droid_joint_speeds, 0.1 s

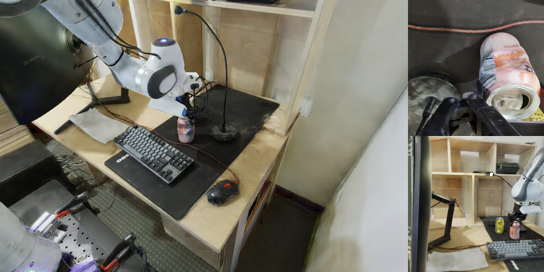R joints -7 24 8 -123 -3 161 -6, 629 11 100, 22 2 -97, -11 99 0, 64. Camera 99 -469 627, 61 45 -65, 59 -81 -1

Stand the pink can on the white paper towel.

[-0.04, -0.27, 0.04, 0.01, 0.07, -0.27, -0.04, 0.28]
